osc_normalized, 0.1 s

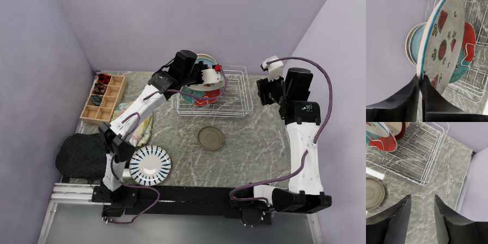R 354 -296 366, 83 18 -52, 36 -89 27, 35. L 445 -47 354, 64 -62 -46, -70 -21 -69, 8. Camera -126 11 985, 47 0 -88, 3 -100 2

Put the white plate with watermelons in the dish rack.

[0.000, 0.000, 0.000, 0.000, 0.000, 0.000, 0.17, 0.018, -0.014, -0.062, 0.027, 0.016, -0.003, 1.00]
